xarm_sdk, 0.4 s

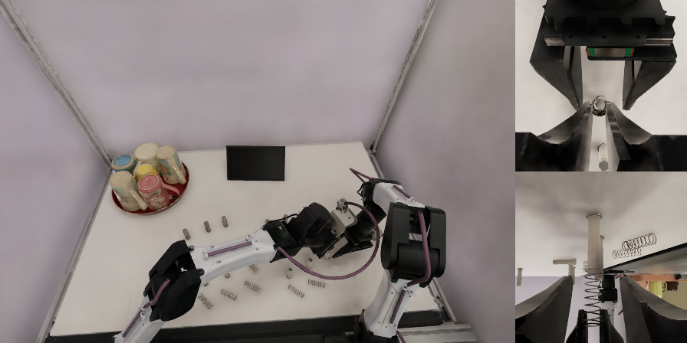R 259 -274 68, -18 46 -87, -94 -35 1, 46. L 257 -259 106, 28 -75 -60, -93 -36 1, 15. Camera -105 -46 859, 66 -1 -75, -5 -100 -3
right.set_servo_cartesian([259.3, -273.7, 67.6, 179.5, 29.8, -69.7])
right.set_gripper_position(453)
left.set_servo_cartesian([257.1, -258.8, 106.3, 178.6, -53.2, -68.0])
left.set_gripper_position(144)

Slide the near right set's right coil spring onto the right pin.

right.set_servo_cartesian([268.4, -288.6, 83.3, 180.4, 28.6, -69.2])
right.set_gripper_position(447)
left.set_servo_cartesian([260.1, -269.4, 86.5, 178.6, -53.8, -68.2])
left.set_gripper_position(128)
